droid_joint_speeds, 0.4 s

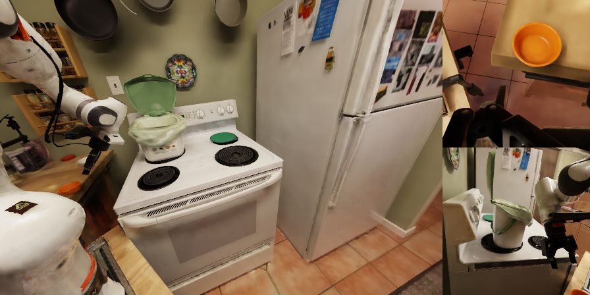R joints 27 -2 27 -134 42 116 54, 157 446 81, -57 24 -78, 42 91 -3, 88. Camera 98 -396 394, 70 57 -42, 60 -80 -9

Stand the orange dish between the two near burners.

[0.05, 0.07, 0.03, -0.03, 0.03, 0.11, -0.01, 0.00]
